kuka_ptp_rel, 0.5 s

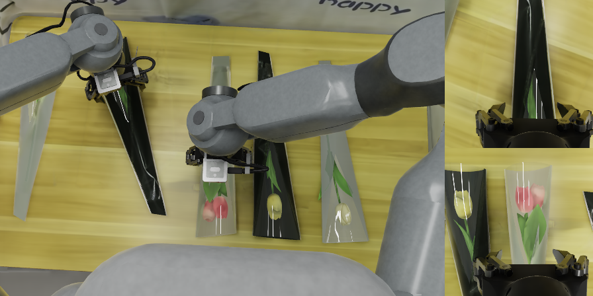R joints 34 76 -103 104 -4 -1 -51, 329 -13 61, 0 -1 -100, -3 100 -1, 89. L joints -14 -48 76 -83 24 -21 61, 481 214 47, 0 0 -100, -35 94 0, 89. Camera 107 -29 1122, 24 1 -97, 5 -100 0

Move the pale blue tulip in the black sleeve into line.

R: PTP_REL {A1 13.90, A2 -16.75, A3 -3.26, A4 12.44, A5 -1.26, A6 8.70, A7 -2.33}
R: GRIP(89.4)
L: PTP_REL {A1 4.03, A2 -1.52, A3 -1.27, A4 3.51, A5 3.04, A6 -0.40, A7 -2.18}
L: GRIP(89.4)
